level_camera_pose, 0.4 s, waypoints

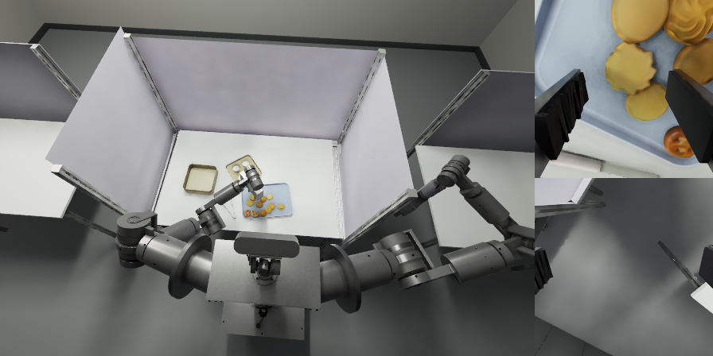R 635 1057 392, 0 100 1, 81 -1 58, 96. L -75 1367 595, 0 100 0, 61 0 -79, 50. Camera 1428, 1 89 46, 100 -1 0
R659764348500600501581499558096 L481842399500600500561500421050

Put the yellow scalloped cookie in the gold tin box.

L481845398500600500561500421051
